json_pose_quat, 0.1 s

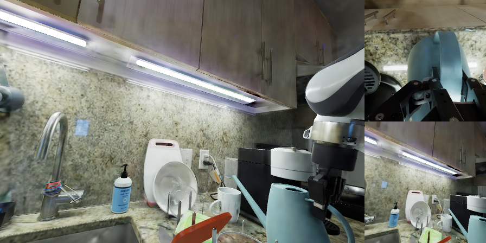R 484 -30 155, 16 -5 -99, 36 93 1, 27. Camera 492 490 292, 67 -73 14, -74 -66 9
{"arm": {"position": [0.484, -0.030, 0.155], "rotation": [0.083, 0.181, 0.980, -0.012], "gripper": 0.027}}

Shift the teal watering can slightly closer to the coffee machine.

{"arm": {"position": [0.486, -0.031, 0.155], "rotation": [0.086, 0.178, 0.980, -0.015], "gripper": 0.000}}
